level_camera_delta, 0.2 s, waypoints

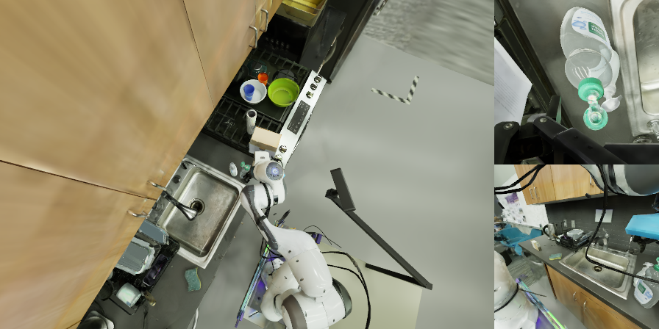R 14 1063 265, -24 94 24, -71 -1 -70, 89. Camera 1466, 0 96 27, 100 0 0

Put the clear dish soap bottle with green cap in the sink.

R501498520501499500500
